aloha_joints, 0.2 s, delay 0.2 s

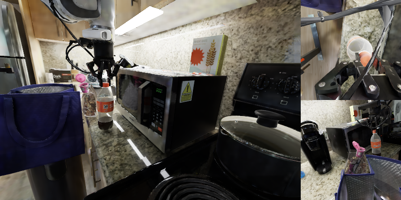R joints -14 -1 16 -115 6 116 97, 563 39 226, 2 9 -100, 99 -12 1, 31. Camera 311 -464 316, 71 65 -28, 69 -73 5
[-0.251, -0.009, 0.286, -2.000, 0.101, 2.027, 1.691, 0.35]

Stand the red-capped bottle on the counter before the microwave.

[-0.254, 0.011, 0.284, -2.023, 0.069, 2.080, 1.701, 0.00]
